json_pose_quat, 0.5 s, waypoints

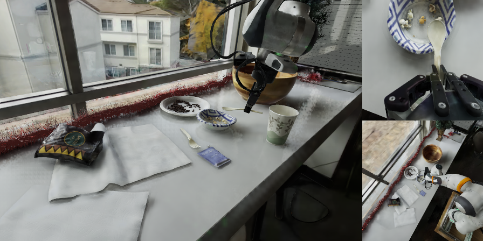R 522 -267 80, 21 9 -97, 41 -91 0, 10. Camera 166 404 384, 65 -62 -45, -68 -73 3
{"arm": {"position": [0.522, -0.267, 0.080], "rotation": [0.022, -0.971, -0.211, -0.110], "gripper": 0.010}}

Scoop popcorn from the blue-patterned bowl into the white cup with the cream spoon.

{"arm": {"position": [0.520, -0.265, 0.080], "rotation": [0.018, -0.970, -0.212, -0.115], "gripper": 0.000}}
